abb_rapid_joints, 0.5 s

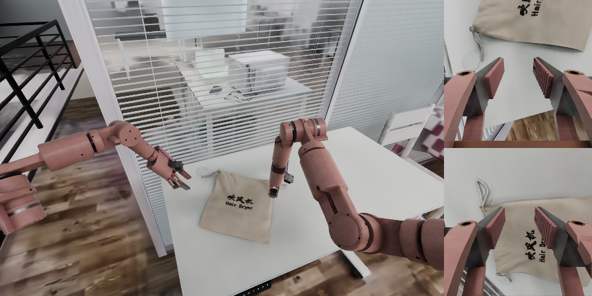R joints -41 113 116 -63 -32 88 113, 596 -195 104, 26 -10 -96, -91 31 -28, 40. L joints -142 -81 138 -58 -60 58 50, 630 138 108, 19 -48 -85, -98 -1 -21, 40. Torso joints 135. Base. Camera 56 -1 716, 79 0 -61, 0 -100 0
T_ROB_R: MoveAbsJ [-41.5,112.7,115.9,-63.2,-32.4,87.7,113.1], vmax, fine, tool0;
T_ROB_R: g_MoveTo 40.1;
T_ROB_L: MoveAbsJ [-141.6,-80.5,138.5,-58.5,-60.4,57.8,50.0], vmax, fine, tool0;
T_ROB_L: g_MoveTo 39.7;
Set_torso [135.0];
Set_base [0.0,0.0,0.0];

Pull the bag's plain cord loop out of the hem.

Set_base [11.8,-21.8,1.7];
